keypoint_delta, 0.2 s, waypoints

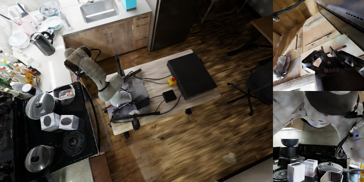R -709 1403 740, -54 82 -20, -3 -26 -97, 30. Camera 1254, 0 93 38, 100 0 0

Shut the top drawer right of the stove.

R482494493498498492497499502
